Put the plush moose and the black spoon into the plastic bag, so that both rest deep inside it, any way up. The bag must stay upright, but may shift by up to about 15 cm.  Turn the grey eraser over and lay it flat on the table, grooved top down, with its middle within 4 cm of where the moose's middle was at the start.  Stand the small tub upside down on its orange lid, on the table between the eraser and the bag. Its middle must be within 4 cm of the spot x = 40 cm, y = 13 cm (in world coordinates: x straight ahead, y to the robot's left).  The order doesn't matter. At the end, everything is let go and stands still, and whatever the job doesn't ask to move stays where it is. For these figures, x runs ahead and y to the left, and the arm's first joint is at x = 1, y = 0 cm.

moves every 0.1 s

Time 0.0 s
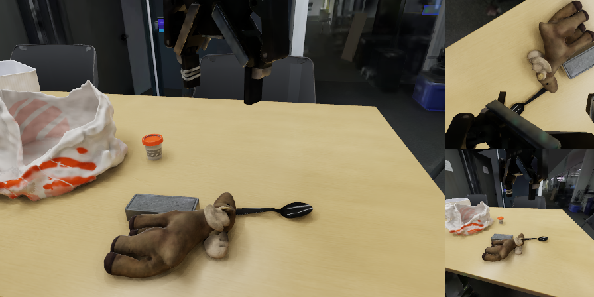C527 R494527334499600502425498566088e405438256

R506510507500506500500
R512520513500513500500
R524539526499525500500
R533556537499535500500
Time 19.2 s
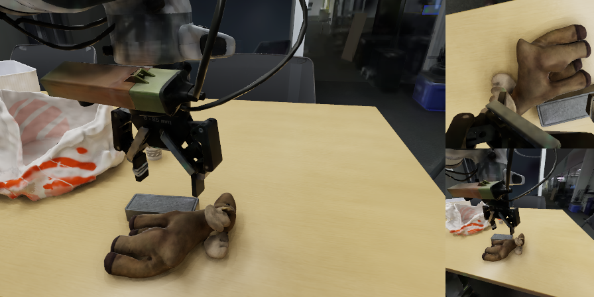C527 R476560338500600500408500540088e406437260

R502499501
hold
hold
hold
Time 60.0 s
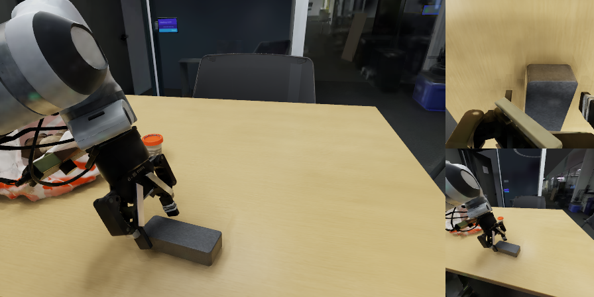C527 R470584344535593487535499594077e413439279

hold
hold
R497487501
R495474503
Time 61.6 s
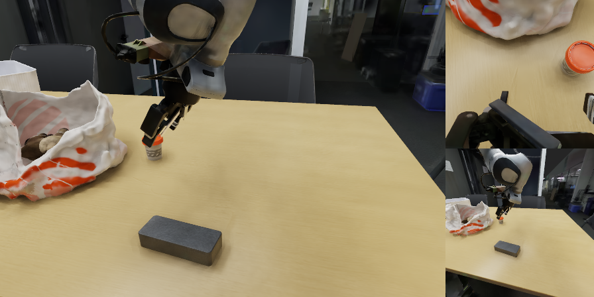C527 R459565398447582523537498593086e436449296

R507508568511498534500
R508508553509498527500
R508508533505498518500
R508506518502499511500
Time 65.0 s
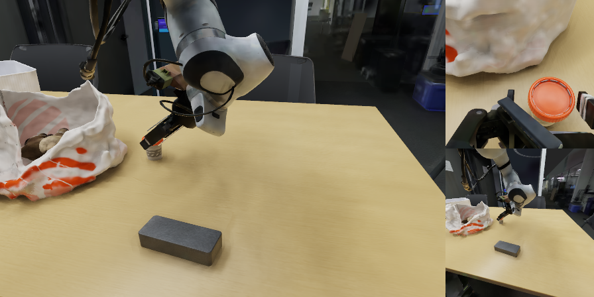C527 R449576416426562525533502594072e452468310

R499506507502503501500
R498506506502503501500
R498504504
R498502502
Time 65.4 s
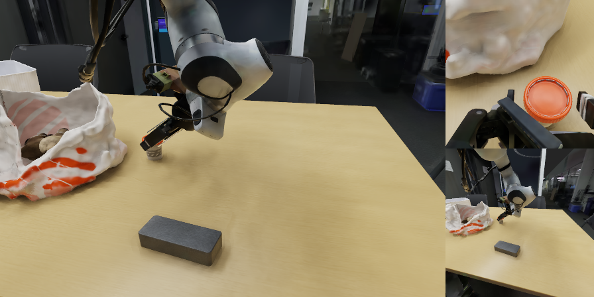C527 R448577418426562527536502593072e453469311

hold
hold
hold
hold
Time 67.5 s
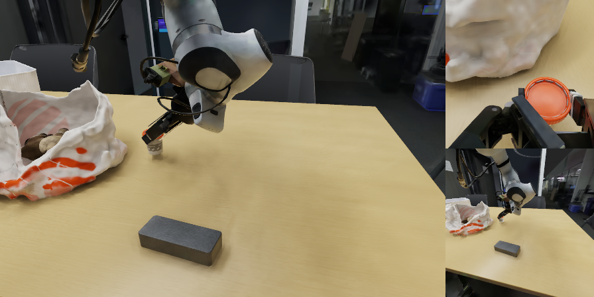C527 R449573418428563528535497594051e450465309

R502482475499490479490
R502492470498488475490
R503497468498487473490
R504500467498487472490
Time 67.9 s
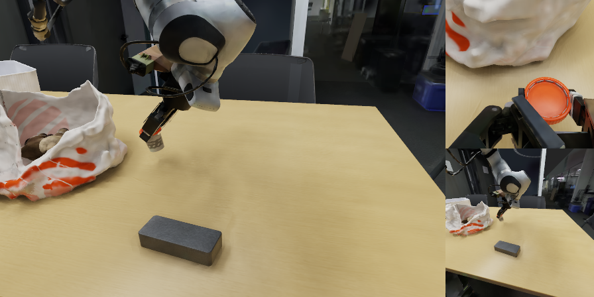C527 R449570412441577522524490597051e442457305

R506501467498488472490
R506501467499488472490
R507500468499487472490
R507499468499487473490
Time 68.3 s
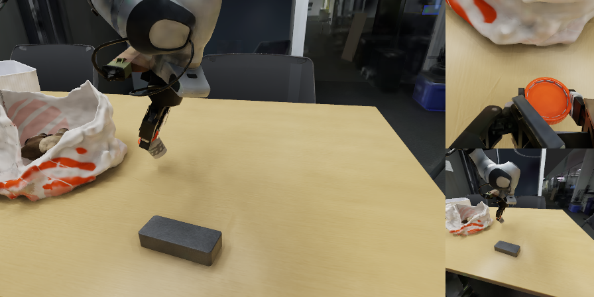C527 R451571404461590517509486599051e434450300

R507499469499487473490
R507498470499488473490
R507498470499488473490
R507497471499489473490
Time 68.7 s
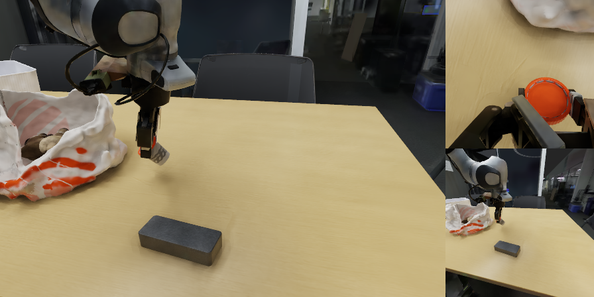C527 R453573396483598513492485599051e426445295

R506496472500490473490
R506496474500490473490
R505495475500490473490
R505495476501490474490
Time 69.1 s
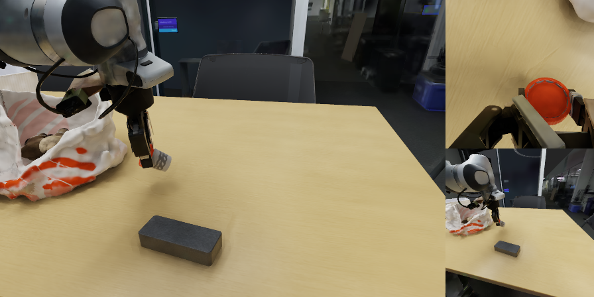C527 R455574388508599513476490597051e420442289

R504494477501490474490
R504495478502491475490
R504496480502491476490
R504500484502492479490
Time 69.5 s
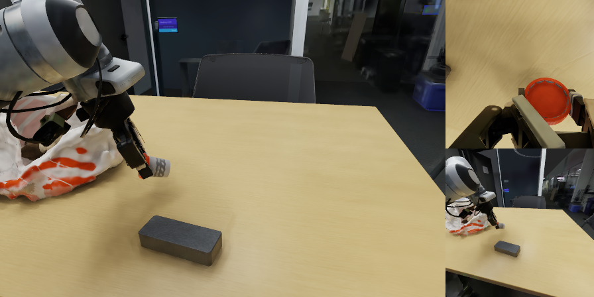C527 R456576380530594515464497593051e416440285

R505503489503494482490
R505506496503496487490
R506507501503498491490
R506506506503499495490
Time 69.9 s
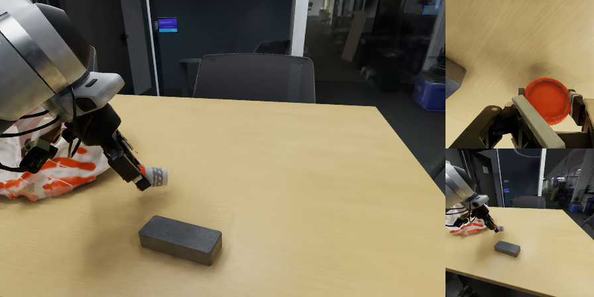C527 R455579375541590517459501591051e416440284

R506506509502499497490
R506508511502500498490
R506509512
R506509513
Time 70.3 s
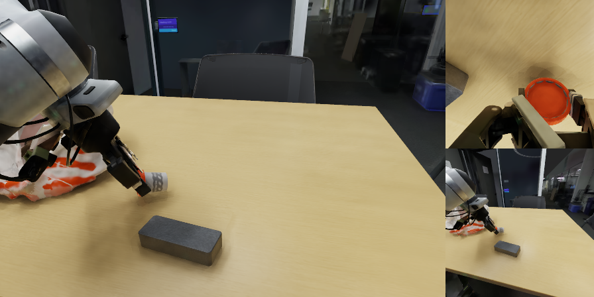C527 R455581374541589517459502591051e417440285

R506508514
R507507516503499498490
R507504517503499498490
R507502517503499498490
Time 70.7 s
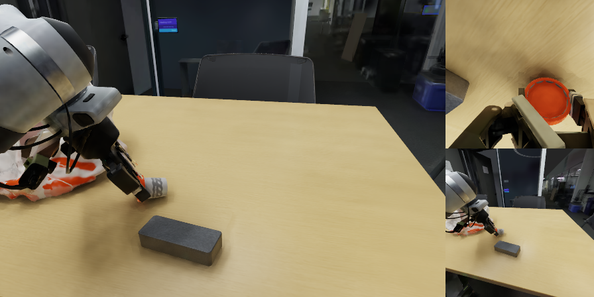C527 R455583373542589517459502591051e418441287

R507500518
R507499517
R507499517
R507499517
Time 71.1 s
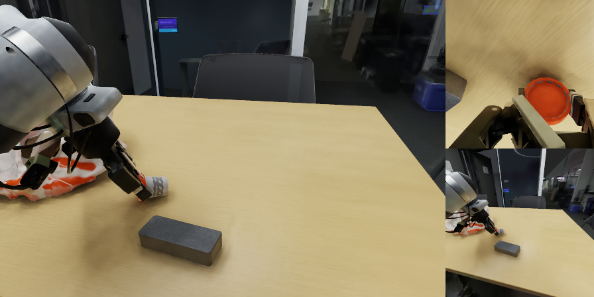C527 R456583374542589518459501591051e419441287

R506500515
R504501511
R502501506
R500501502
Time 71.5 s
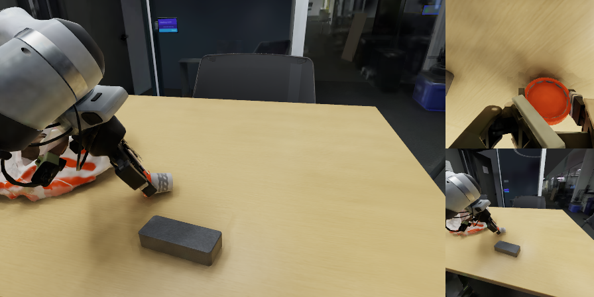C527 R457584378543588520458500591051e420442289

hold
R499499498
R499499498
R499499498
R500499497
R500499497
R500499497
R500499497
R500499497
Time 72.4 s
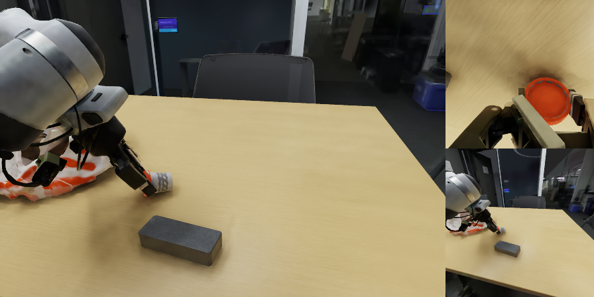C527 R457584378543588520458500591051e420442290

R500499497499501500538
R500499497499501500538
R500499497499501500538
R500498497500501500530
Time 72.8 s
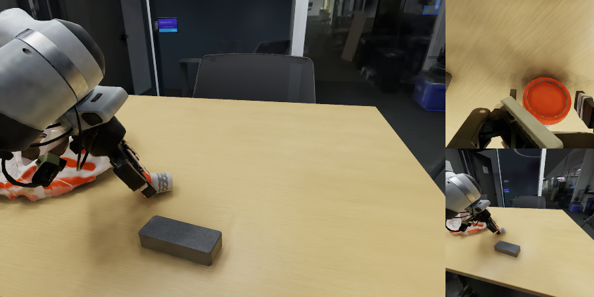C527 R457584378543588520458500591072e420442290

R500498498500501500521
R500498498500501500511
R500498499
hold
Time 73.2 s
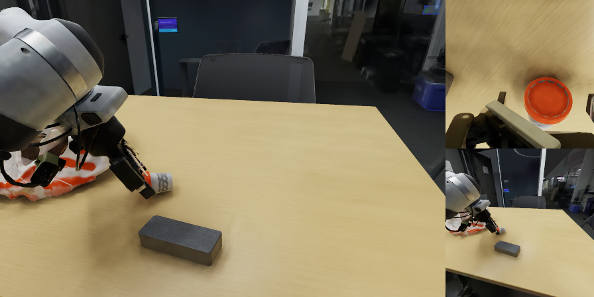C527 R457583377543588520459500591089e420442289

hold
hold
hold
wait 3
R500500501498499503500
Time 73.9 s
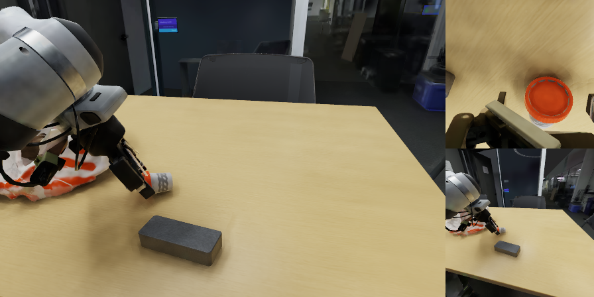C527 R457583377543588519460500592089e420442289

R500499501497499506500
R501498501495499511500
R501497502494498514500
R503496503494498517500
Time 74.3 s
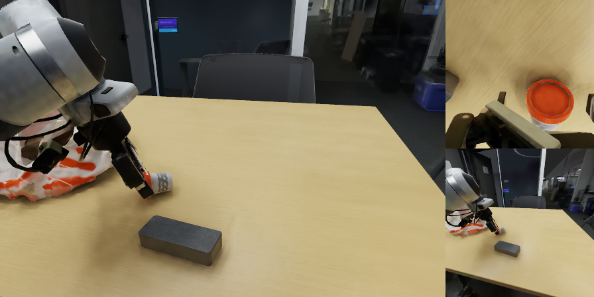C527 R456583376533594512461502592089e420441289

R504495504495497517500
R505495505495497518500
R506495506494497519500
R506494507492497520500
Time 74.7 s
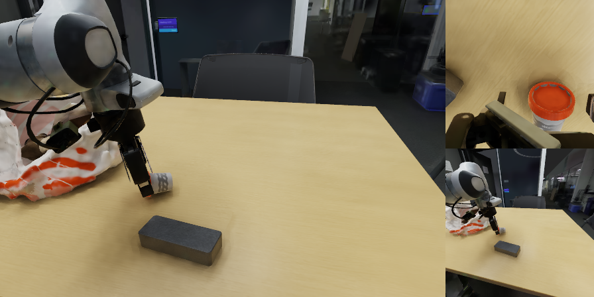C527 R456582375513599505461500592089e420441288

R507494509491498522500
R508496511491498523500
R509500513491498525500
R510504514491499525500
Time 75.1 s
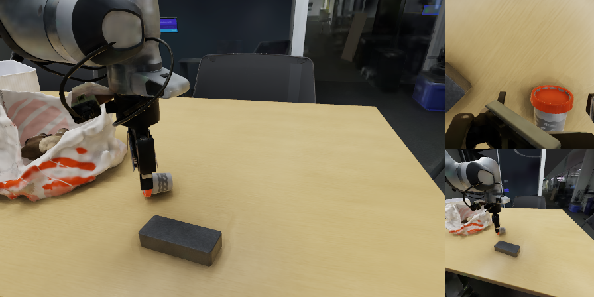C527 R455578374490599494459502591089e423443290

R511507515491499526500
R512509516491500526500
R513510516491500526500
R514512516491501526500
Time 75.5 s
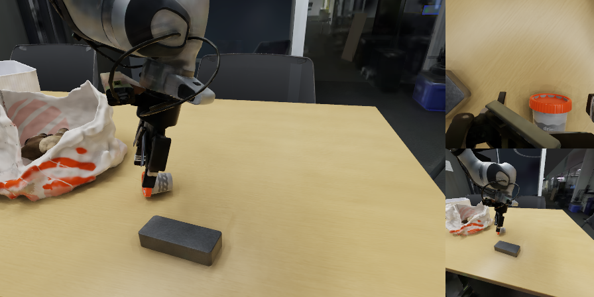C527 R454578374466593483458502591089e433448296

R515513515491501526500
R516514514491501527500
R518516513490502526500
R519517513490502526500
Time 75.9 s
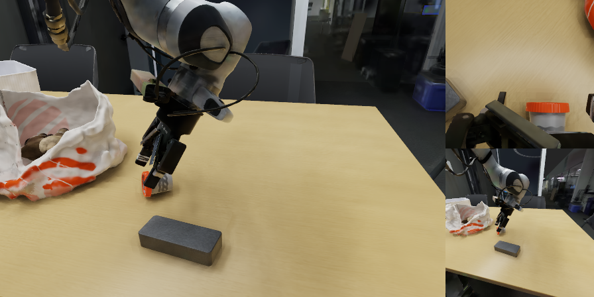C527 R453578375444578473457501590089e445458304

R520518513490502526500
R520518512490502525500
R521519511490502524500
R521519510492502519500
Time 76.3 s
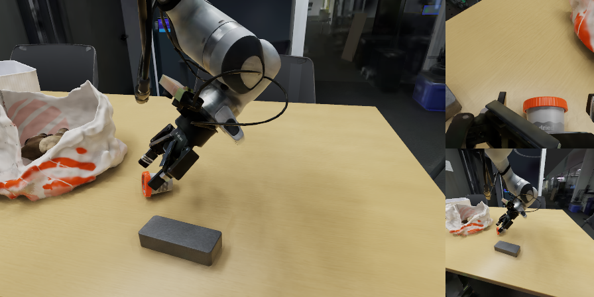C527 R454578376427558465457500590089e456473312

R521519509494503514500
R519517507496503508500
R518514505498503503500
R517512504498502500500
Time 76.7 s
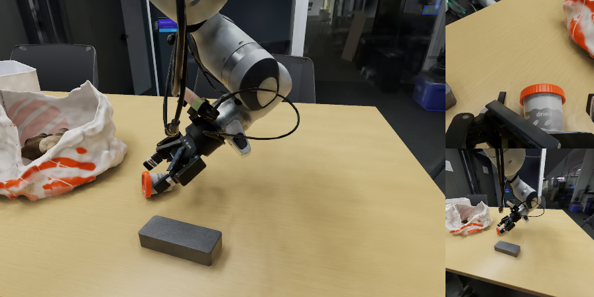C527 R455580377421550464457498590089e460482315

R516510502
R515511501498502499500
R513512500498502499500
R510510499498502499500
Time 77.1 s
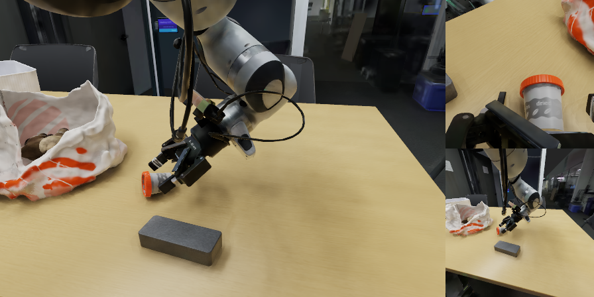C527 R457582379420549465458498591089e462485316

R507507498
R504503498
R501500498
R500498499
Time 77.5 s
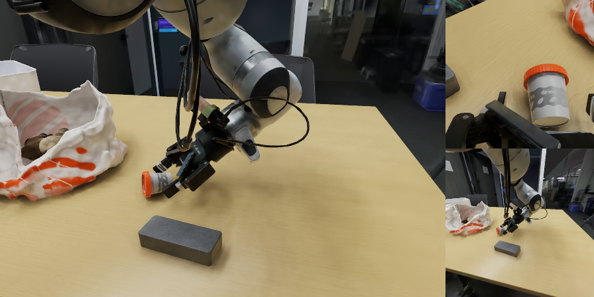C527 R459584378420549465460499592089e463487316

R499498499
R498498499
R498498499
R498498499
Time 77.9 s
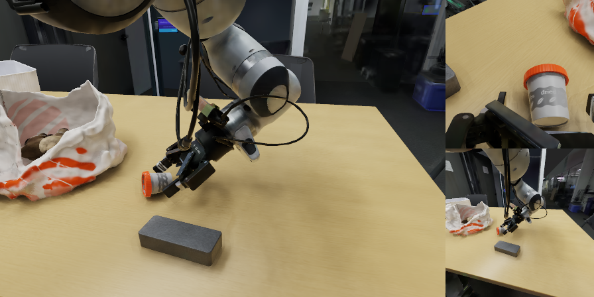C527 R459583378421549465459500591089e463487316

R498498499
R499498499
R499498498
R500498498
R499499498
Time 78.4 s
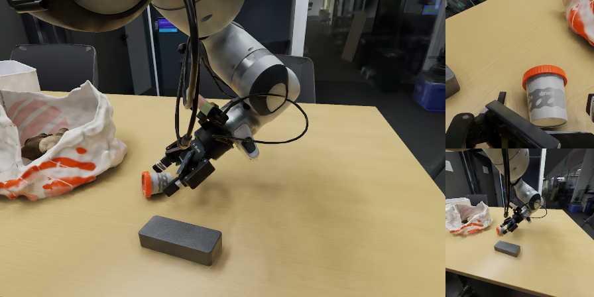C527 R459583379421550465459500591089e463487316

R499500498
R499501498
R499501498
hold
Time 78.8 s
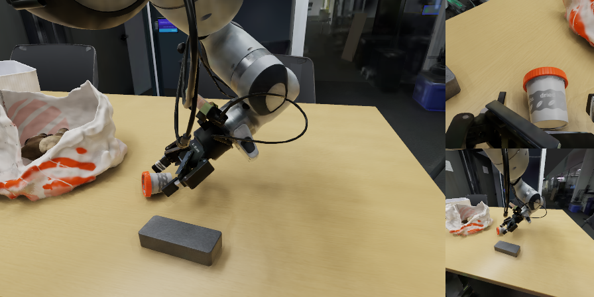C527 R458583378421549464459500591089e462487316

hold
hold
hold
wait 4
R500501501500500500460
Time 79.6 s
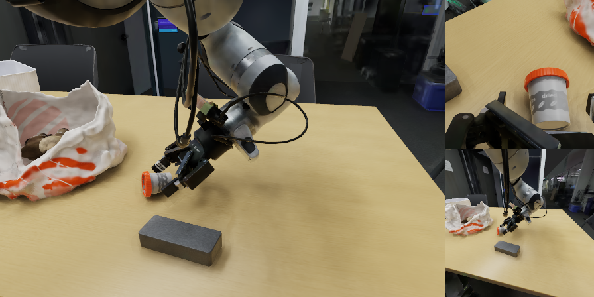C527 R459583378421549464459500591089e462486316

R500501501500500500460
R500501501500500500460
R500501501500500500460
R500501501500500500460
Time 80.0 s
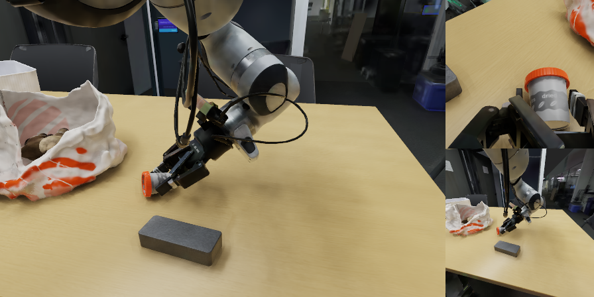C527 R459583378421549464459500591050e462486316

R500501501500500500460
R500501501500500500460
R500501501500500500460
R500501501500500500460
